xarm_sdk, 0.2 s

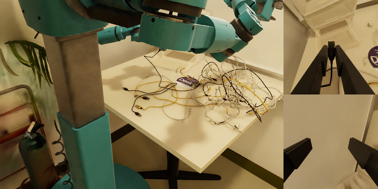R 877 -266 367, 90 -12 -43, -43 -1 -90, 71. L 602 166 146, 72 20 -66, 5 -97 -24, 14. Camera -332 -653 616, 59 61 -53, 72 -69 0
right.set_servo_cartesian([877.0, -265.8, 367.2, -115.3, -3.4, -96.0])
right.set_gripper_position(840)
left.set_servo_cartesian([601.7, 166.2, 146.0, -160.2, -45.5, -11.5])
left.set_gripper_position(167)

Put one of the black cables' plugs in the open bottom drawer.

right.set_servo_cartesian([876.0, -266.4, 364.4, -115.5, -3.3, -96.1])
right.set_gripper_position(849)
left.set_servo_cartesian([610.6, 161.2, 160.3, -165.5, -50.9, -3.1])
left.set_gripper_position(0)
